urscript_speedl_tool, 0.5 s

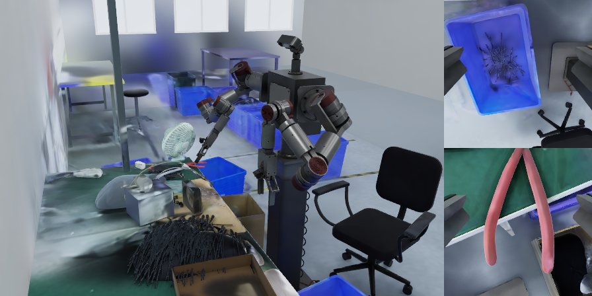R -144 822 2052, -55 84 2, 5 1 100, 83. L 169 707 1349, 1 100 1, -33 0 94, 82. Camera 853, 0 34 94, 100 0 0

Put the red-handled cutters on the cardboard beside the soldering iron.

speedl(in_tool([-0.003, -0.002, 0.035, -0.04, 0.07, 0.02]), a=5) # right
rq_move(102) # right
speedl(in_tool([0.000, 0.000, 0.000, 0.00, 0.00, 0.00]), a=5) # left
rq_move(2) # left
